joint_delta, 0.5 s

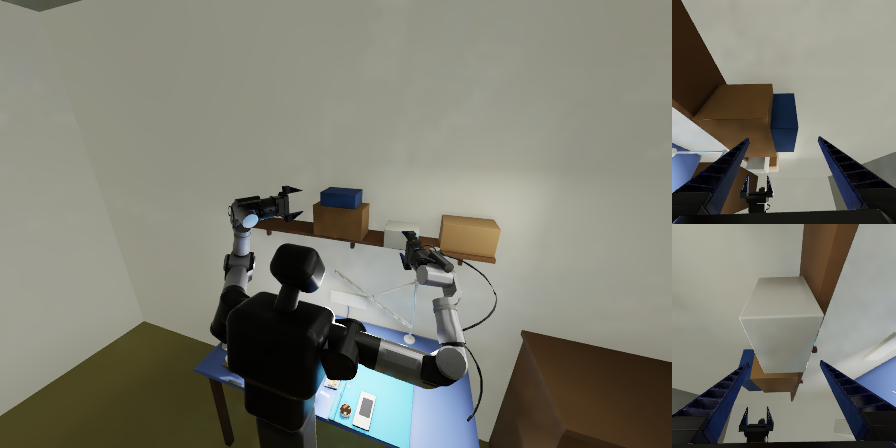R joints -10 -84 -37 -107 -112 37 -14, 487 -317 685, 90 44 0, 0 0 -100, 103. L joints -88 56 12 -104 60 89 -20, 475 171 834, 91 -42 0, 1 0 100, 103. Camera -552 -384 1150, 88 32 -35, 34 -94 0

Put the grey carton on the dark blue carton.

R450466586523486455493500 L500500500500500500500501
